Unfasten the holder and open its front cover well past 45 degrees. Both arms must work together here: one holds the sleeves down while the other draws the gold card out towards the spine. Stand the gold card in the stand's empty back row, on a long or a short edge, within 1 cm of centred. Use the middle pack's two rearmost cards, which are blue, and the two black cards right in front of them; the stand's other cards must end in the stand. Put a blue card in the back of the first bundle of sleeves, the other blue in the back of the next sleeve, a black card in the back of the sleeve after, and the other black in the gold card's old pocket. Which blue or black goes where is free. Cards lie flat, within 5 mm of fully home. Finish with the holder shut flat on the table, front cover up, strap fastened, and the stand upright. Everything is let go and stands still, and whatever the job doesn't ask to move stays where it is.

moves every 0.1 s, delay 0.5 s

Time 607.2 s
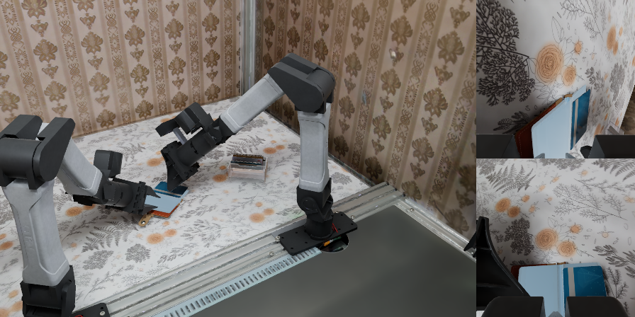C533 R456680488427567508534526590000 L450683479528565571522424561023

hold
L498501499
L498501497
L497500496
L497501494
L496500493
L496500491
L496501491
L496501491
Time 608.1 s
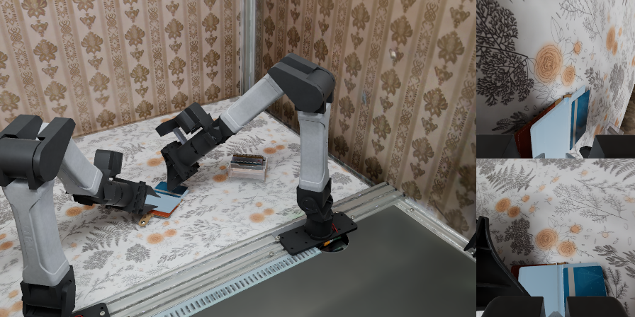C533 R456680488427567508534526590000 L450683480527565571522424561023

L496501491
L496502492
L497503492
L498502494
L499501497
L499501497
L499501497
L499501497
L499501497
L499501497
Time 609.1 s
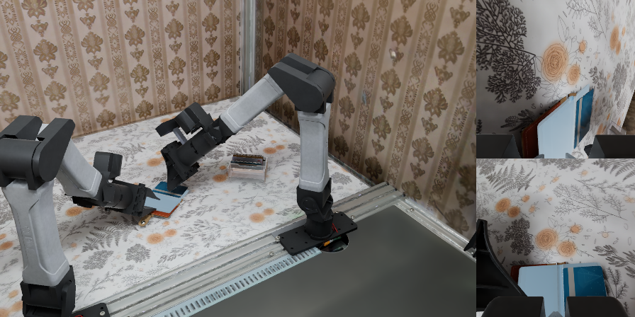C533 R456680488427567508534526590000 L449684478527565571522424561023

L499501498
L499501499
hold
hold
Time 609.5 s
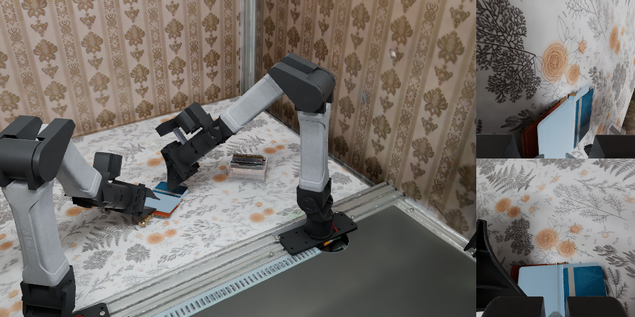C533 R456680488427567508534526590000 L449684478527565571522424561023

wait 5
L499501501
L500501501
L500501502
L501501504
L501501505
L502501505
L502500506
L502500507
L503500508
L503500509
L503500510
L504499511
L504499511
L504499510
L503499509
L503499509
L503499507
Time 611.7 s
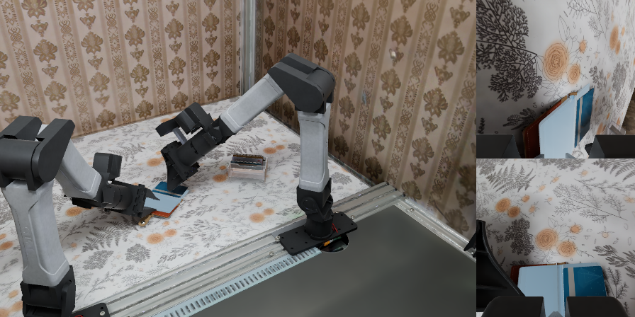C533 R456680488427567508534526590000 L449684478527565571522424561023

L502499504
L501499503
L500500502
hold
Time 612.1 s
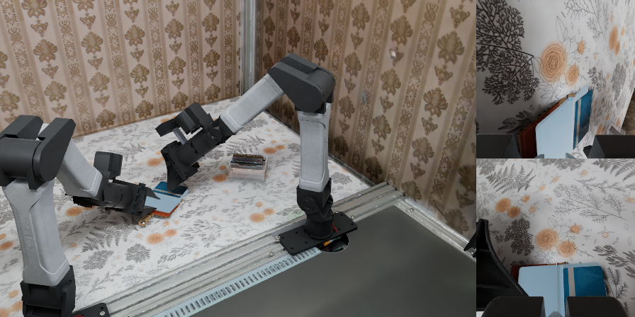C533 R456680488427567508534526590000 L449684479527565571522424561023

hold
hold
L500499501
L500498501500501499500
